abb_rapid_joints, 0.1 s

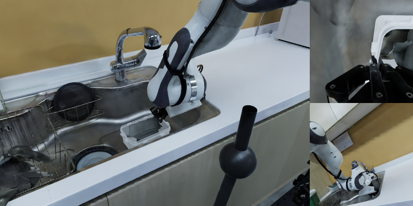R joints 6 42 -4 -116 16 176 -11, 658 2 174, 30 -1 -95, 3 100 0, 6. Camera -5 475 759, 71 -47 -53, -55 -83 0
MoveAbsJ [6.3,41.7,-3.9,-116.1,16.1,176.0,-10.8], vmax, fine, tool0;
g_MoveTo 5.9;

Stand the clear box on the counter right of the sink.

MoveAbsJ [8.2,30.5,-7.1,-123.7,14.9,172.2,-10.5], vmax, fine, tool0;
g_MoveTo 0.0;
